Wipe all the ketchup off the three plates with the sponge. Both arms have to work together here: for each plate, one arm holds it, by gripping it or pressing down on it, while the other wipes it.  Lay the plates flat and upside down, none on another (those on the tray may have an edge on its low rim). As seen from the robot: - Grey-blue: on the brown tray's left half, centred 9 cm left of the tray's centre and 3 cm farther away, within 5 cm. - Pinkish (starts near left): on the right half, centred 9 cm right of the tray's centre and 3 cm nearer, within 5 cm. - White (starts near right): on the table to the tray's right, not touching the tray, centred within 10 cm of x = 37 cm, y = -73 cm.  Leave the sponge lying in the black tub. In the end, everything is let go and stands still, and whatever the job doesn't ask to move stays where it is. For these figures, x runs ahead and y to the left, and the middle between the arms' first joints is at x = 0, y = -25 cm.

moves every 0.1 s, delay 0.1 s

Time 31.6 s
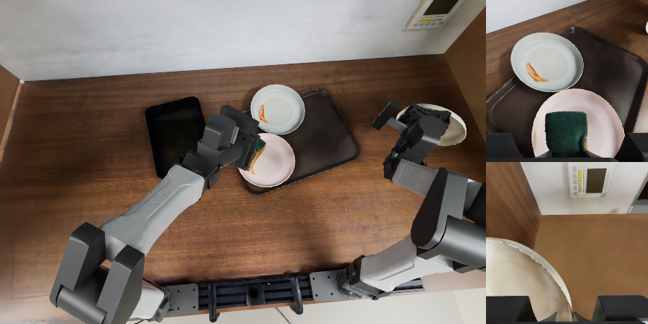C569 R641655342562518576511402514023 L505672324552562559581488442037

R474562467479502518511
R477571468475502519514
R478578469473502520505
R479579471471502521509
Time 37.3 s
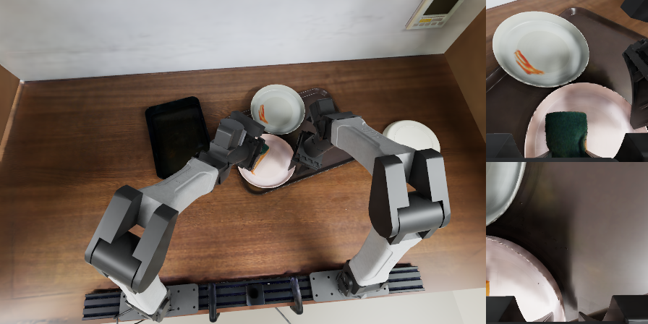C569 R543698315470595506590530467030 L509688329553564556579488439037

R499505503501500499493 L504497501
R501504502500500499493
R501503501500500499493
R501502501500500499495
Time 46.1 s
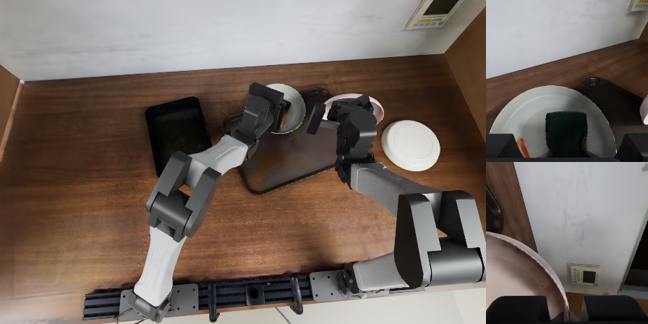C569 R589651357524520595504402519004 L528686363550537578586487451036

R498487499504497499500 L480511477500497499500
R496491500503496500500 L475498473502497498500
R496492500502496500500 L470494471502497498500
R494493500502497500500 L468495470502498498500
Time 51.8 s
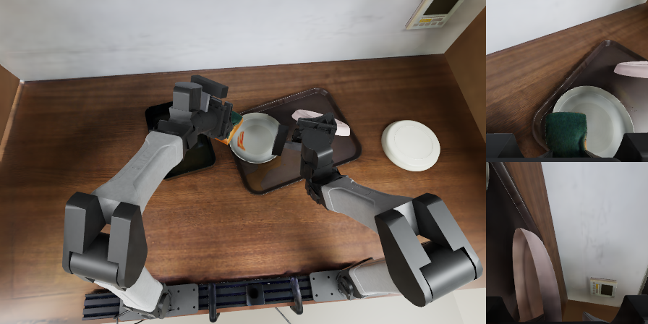C569 R565664345518532593510405531040 L488670344548562562585485449035

R502560467470501503509
R500559470470500504500
R499552475471499504505
R498546481473499504500
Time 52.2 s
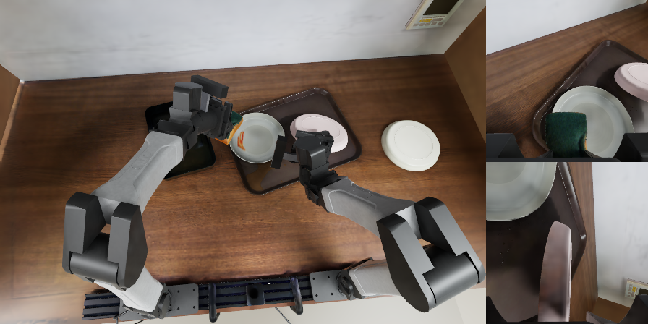C569 R565678338518556581513417554049 L488670344548562562585485449035

R499540484476500503500
R503538482478501502500
R506530477483502501500
R506522475488502500500
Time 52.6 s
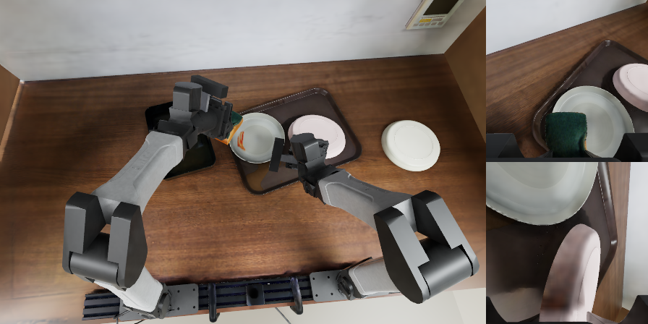C569 R563686335515570569515429569049 L488670344548562562585485449035

R503511474492502500500
R501502472495502500500
R500487468497502500500
R499474467498503501500
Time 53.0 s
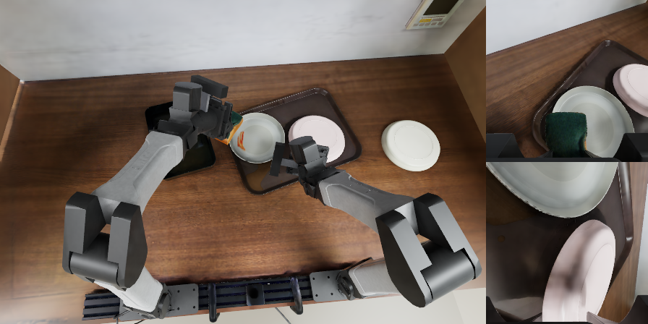C569 R564689331516575565516433573049 L488670344548562562585485449035

R500466467498508503500
R502465466497512505500
R498477473493522511500
R495488480491531517500
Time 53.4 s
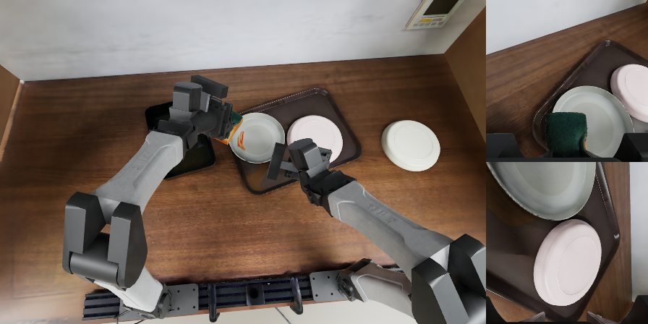C569 R560676323512575565524434571049 L488670344548562562585485449035

R492502486488538521500
R490516487484542523500
R490524486482543524500
R488524486481543526500
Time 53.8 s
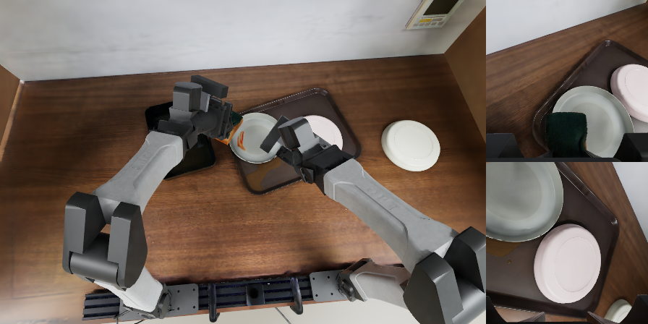C569 R554671323514581557560447560049 L488670344548562562585485449035

R488521488482544527495
R486518490482544527495
R484517490482544527495
R482517490482544528500
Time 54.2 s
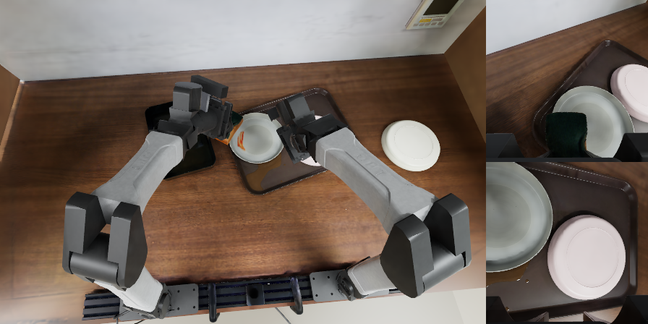C569 R550675323511591541590474534042 L488670344548562562585485449035

R482516490482544528500
R481515491482544528500
R480514493482544528500
R478513496483544528500
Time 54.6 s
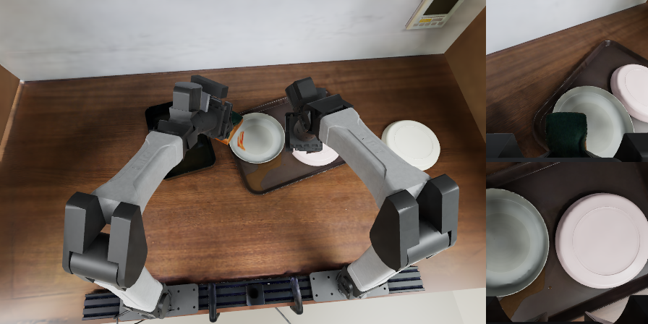C569 R545677323502596529600499499043 L488670344548562562585485449035

R479512498484543527495
R480511500485541526495
R485511501487535522500
R489513502489528518500
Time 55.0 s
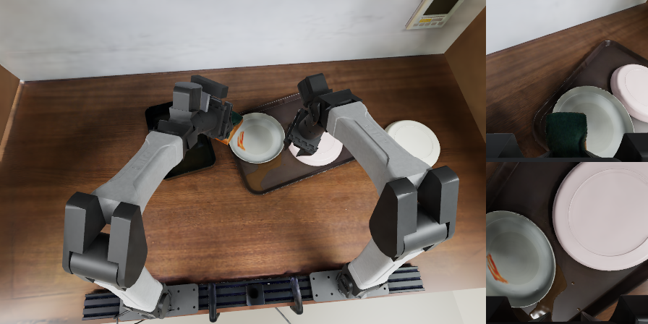C569 R538678323485597520586523454036 L488670344548562562585485449035

R493516500492518512500
R497518499494511507500
R499517499495506504500
R501515499496504502500
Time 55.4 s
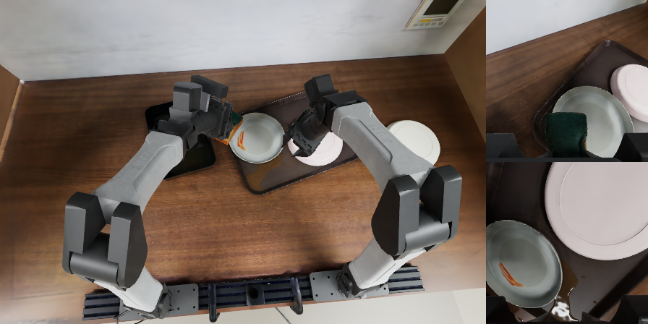C569 R535678323478596519574529439037 L488670344548562562585485449035

R502515499496503502500
R502515499496503501500
R503515499496503501500
R503515499496503501500
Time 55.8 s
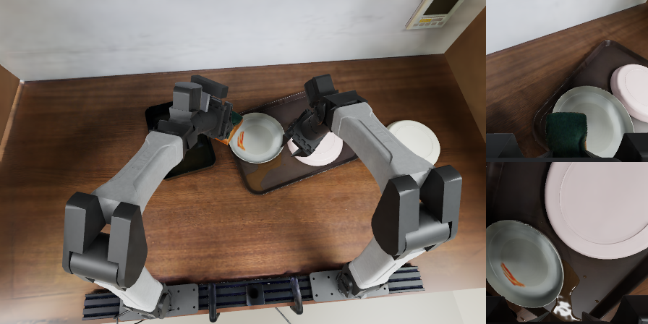C569 R535678324477595519573530438037 L488670344548562562585485449035

R503514498497502501500
R501509498
R499503499
R499499501
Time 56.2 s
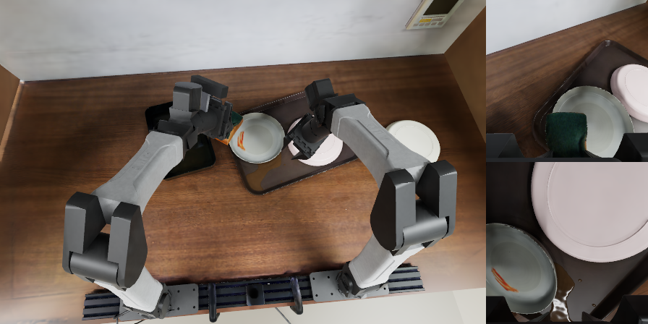C569 R536682323477596516571528436037 L488670344548562562585485449035

R499499501
hold
hold
hold
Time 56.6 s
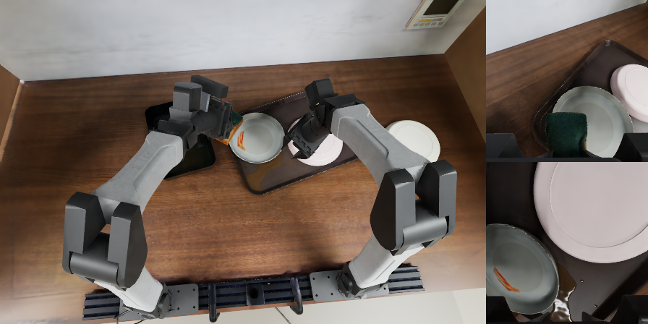C569 R535682323476596517571529436037 L488670344548562562585485449035

R495510502 L512513503500504500500
R491521504499501499500 L525527505500507500500
R489527505 L534537508500510500500
R488529505 L538540508501511500500
R489523505501499499500 L531529510503509499500
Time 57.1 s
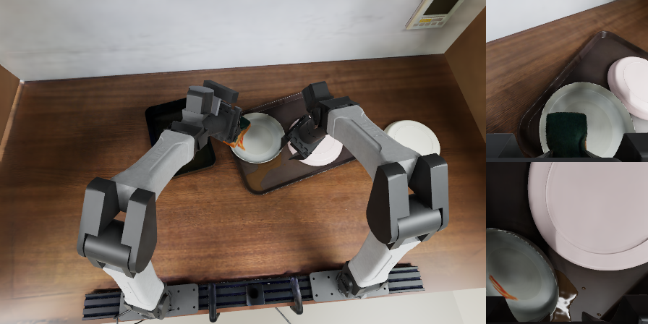C569 R534688324477596516570528434037 L495680344551564557582484445035

R491518506 L525517513505507498500
R494516506 L516504514506505498500
R494517506 L511497513507504498500
R494516505 L506495509506503498500
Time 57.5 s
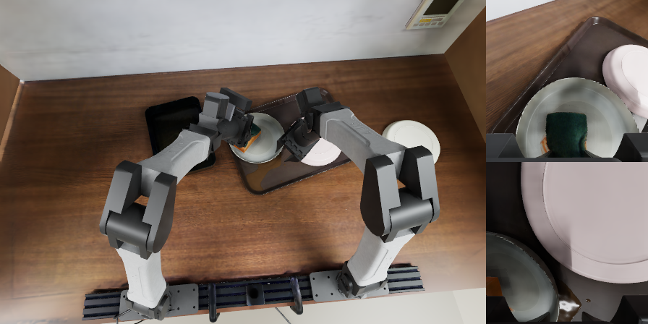C569 R532693326476596516570528435037 L502688346555565553578483440035

R494515504 L504496506504502499500
R494511503501499499495 L503498504503502499500
R495509503501499499495 L503499503
R494508503501499499493 L503500502
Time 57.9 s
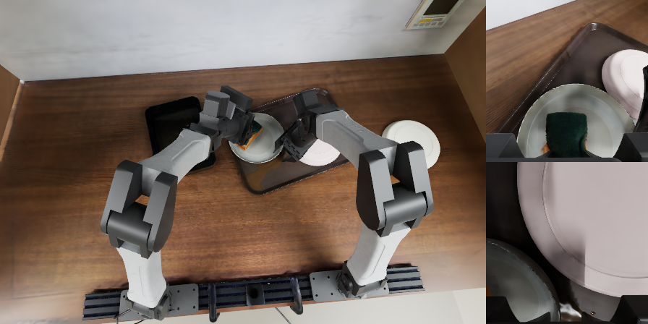C569 R531697327476596517570529435033 L503687347556563554578484439035

R493508503500499498493 L502500502
R494506502500499498493 L502500502
R495503502501499498493
R497499503501499499493
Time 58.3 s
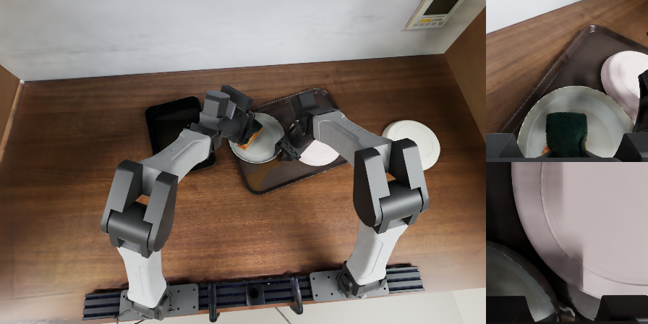C569 R530699327476596516570528435021 L503687348557562555577485438035

R497499503501499498495
R498500501501499498495
R498500501501499498494
R499500502501499498495
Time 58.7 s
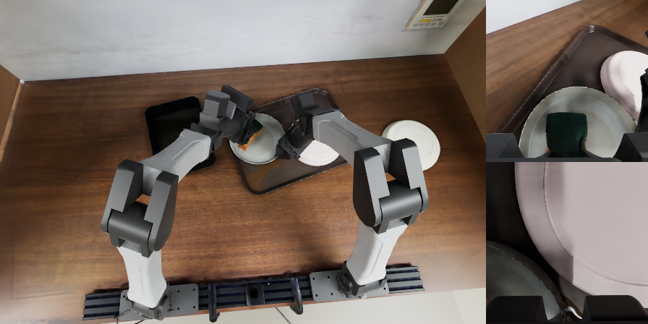C569 R529699327475595516570529435006 L504687348557561555576485437035

hold
hold
hold
R502500501500500498507 L500509499
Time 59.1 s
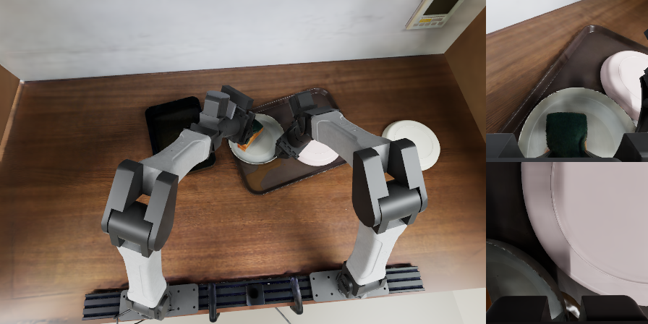C569 R529699328475595517570530435004 L504687348557561555576485437035

L500517499
R502501499 L499523498
R502501498 L498527496
R502501498 L497523497
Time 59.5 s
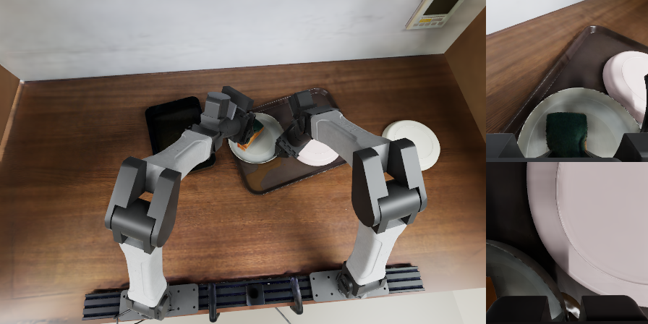C569 R529699328476595517571530436004 L504690350557560556576486437035

R502501498 L496519498
R502501498 L496514501
R501501498 L496511504
R501501498 L495510498497499501500
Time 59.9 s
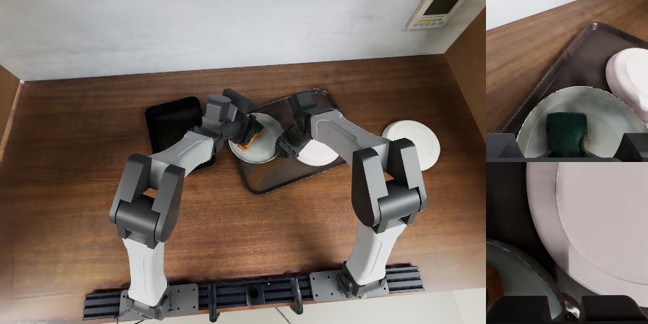C569 R529699328476596517571529436004 L505693351558559556576485436035

R501501498 L492510490496498502500
R501501498 L492511479496498502500
R501501498 L493511470496498502500
R501500498 L494509469496498502500
